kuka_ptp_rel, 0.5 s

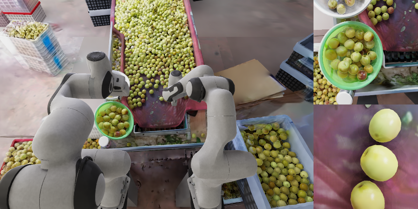R joints 2 60 10 -95 -20 153 -23, 619 -108 56, -1 0 -100, 100 5 -1, 52. L joints 0 -39 0 -158 0 120 46, 334 252 470, 3 1 -100, -1 -100 -1, 78. Camera -200 28 1242, 54 -1 -84, 1 -100 2

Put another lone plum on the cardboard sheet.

R: PTP_REL {A1 0.72, A2 3.01, A3 -0.45, A4 2.38, A5 -0.16, A6 0.69, A7 0.30}
R: GRIP(52.4)
